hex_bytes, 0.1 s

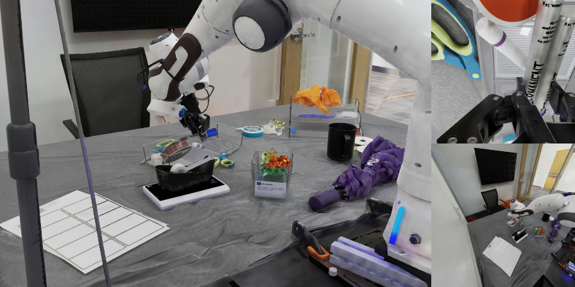R -50 441 1326, 30 91 28, -71 2 70, 30. Camera 502, 0 33 94, 100 0 0

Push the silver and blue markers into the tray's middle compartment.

8008008078037F37FDFFE
